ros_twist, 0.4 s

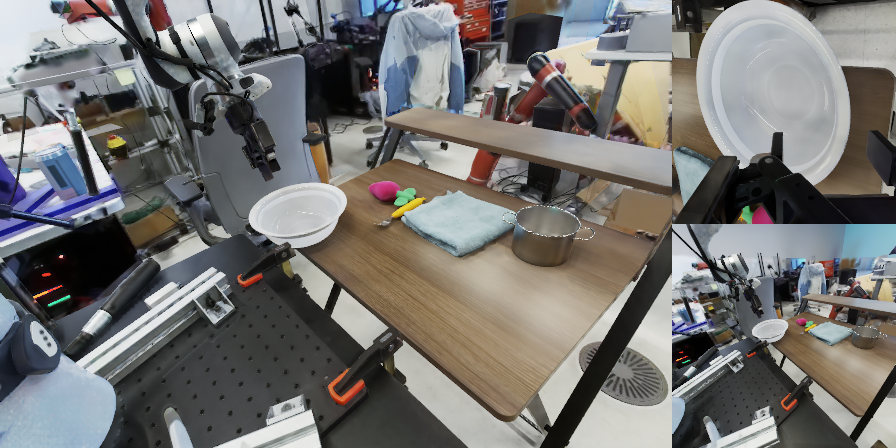R 436 357 119, 0 -56 -83, -1 83 -56, 64. Camera 182 -333 427, 42 72 -55, 81 -57 -14

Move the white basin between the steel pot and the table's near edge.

twist: {linear: {x: 0.000, y: -0.017, z: -0.065}, angular: {x: 0.00, y: 0.00, z: -0.02}}
gripper: {position: 0.064}
